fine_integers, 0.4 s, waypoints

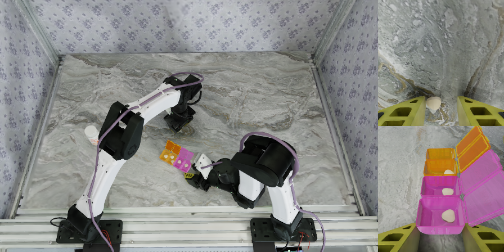R 206 -14 11, 45 79 -42, 87 -50 0, 38. L 380 22 13, 1 -1 -100, 69 -72 1, 26. Camera -164 -15 963, 50 0 -87, -1 -100 -1
20567,-1364,1144,-19665,-11346,-12583,3767,37972,2158,1253,29094,11619,78,2612

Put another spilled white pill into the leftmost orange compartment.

20553,-1383,1145,-19665,-11338,-12581,0,37509,2425,1249,29316,11675,-73,88
